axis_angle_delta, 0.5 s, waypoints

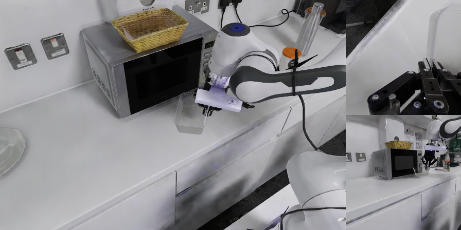R 444 -15 82, 15 3 -99, 69 72 13, 8. Camera -54 444 741, 59 -38 -71, -53 -85 0

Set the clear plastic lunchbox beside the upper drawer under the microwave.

position: 0.2 -16.1 0.4; rotation: 0.28 -0.24 0.93 8.5; gripper: 0.0
